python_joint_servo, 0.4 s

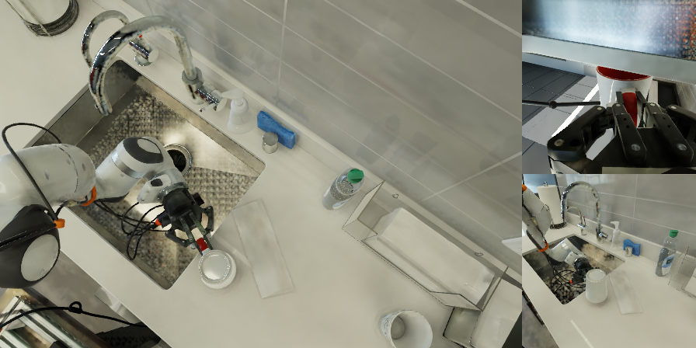R joints 25 57 -9 -97 -53 68 152, 455 -108 45, -38 -91 18, 91 -40 -7, 21. Camera 476 -257 940, 22 15 -96, 56 -83 0
arm.servo_j([0.432, 0.987, -0.155, -1.701, -0.925, 1.191, 2.651])
arm.gripper.move(0.021)

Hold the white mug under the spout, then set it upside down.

arm.servo_j([0.499, 1.024, -0.223, -1.679, -0.887, 1.221, 2.702])
arm.gripper.move(0.000)
